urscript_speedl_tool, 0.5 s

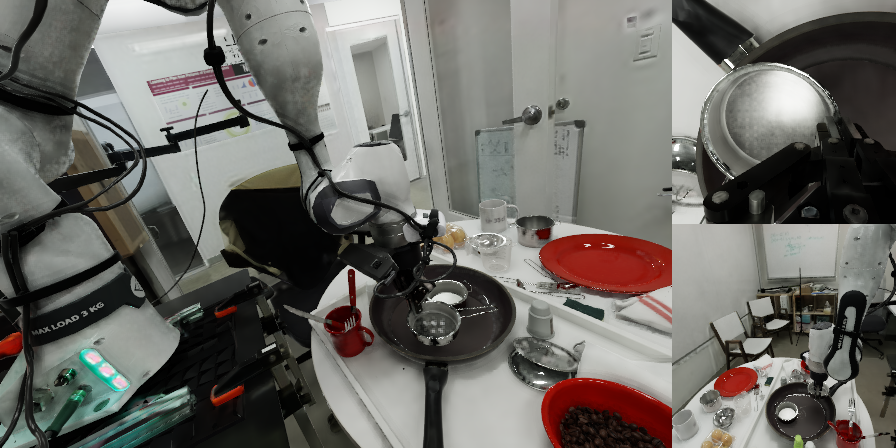R 62 396 460, 4 100 -2, -48 4 87, 6. Camera 506, -10 35 93, 96 26 0

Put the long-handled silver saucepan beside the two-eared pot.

speedl(in_tool([-0.030, 0.075, 0.101, 0.01, 0.00, -0.10]), a=5)
rq_move(255)
